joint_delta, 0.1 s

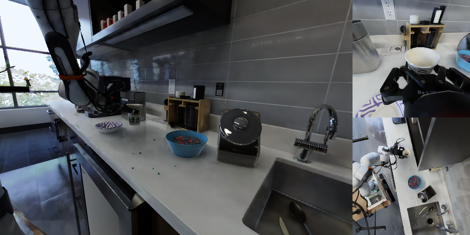R joints -6 8 34 -137 -106 122 -41, 588 130 275, 81 -45 -37, -48 -88 3, 78. Camera -8 -443 433, 86 45 -23, 47 -88 3

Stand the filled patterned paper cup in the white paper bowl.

R519485517479472499534501
